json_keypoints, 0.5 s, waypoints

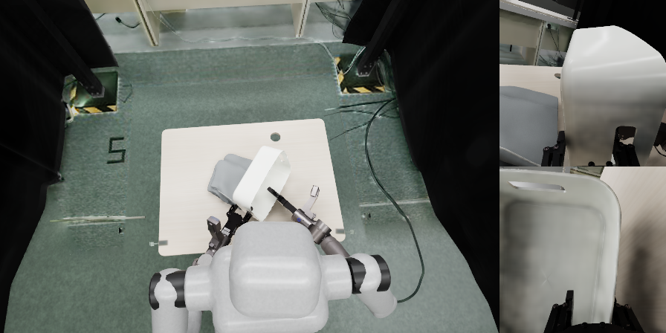R 347 -78 63, 74 65 -15, 0 -23 -97, 42. L 276 45 119, 80 -59 -10, -52 -78 35, 55. Camera 22 39 1296, 34 -2 -94, -7 -100 0
{"right": {"points": [258.2, -155.9, 81.3, 347.1, -70.4, 93.0, 347.3, -84.6, 33.1]}, "left": {"points": [180.0, 115.2, 131.3, 256.8, 15.7, 132.2, 295.9, 73.8, 106.1]}}

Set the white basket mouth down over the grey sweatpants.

{"right": {"points": [249.1, -164.1, 82.1, 338.3, -78.8, 93.6, 338.1, -93.1, 33.0]}, "left": {"points": [179.6, 115.0, 131.6, 266.9, 31.0, 126.3, 285.4, 58.3, 114.1]}}
